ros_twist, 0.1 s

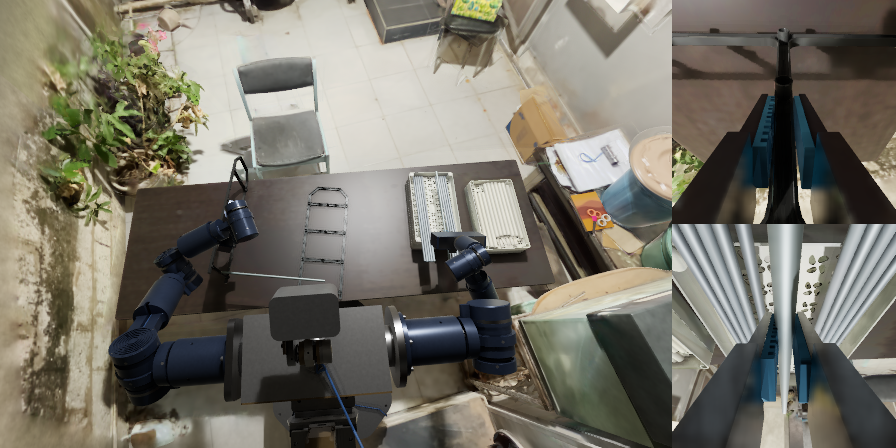R 371 -476 159, 53 -4 -85, 7 100 0, 8. L 416 339 176, 6 40 -91, -99 16 1, 11. Camera 1 -48 1277, 37 -2 -93, -8 -100 -1

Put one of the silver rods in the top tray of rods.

right_twist: {linear: {x: 0.001, y: -0.008, z: 0.002}, angular: {x: 0.00, y: 0.02, z: 0.03}}
right_gripper: {position: 0.000}
left_twist: {linear: {x: 0.000, y: 0.000, z: 0.000}, angular: {x: 0.00, y: 0.00, z: 0.00}}
left_gripper: {position: 0.000}
